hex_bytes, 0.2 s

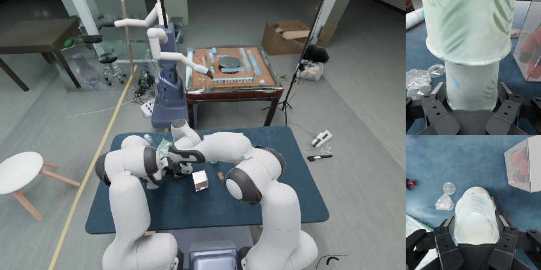R -128 968 590, 0 100 0, 7 0 -100, 60. L -134 1102 586, 85 47 24, 28 0 -96, 74. Camera 1117, -1 78 63, 100 2 0

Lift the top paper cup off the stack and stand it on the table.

8047FD7B68008008004B4800800800800800800212
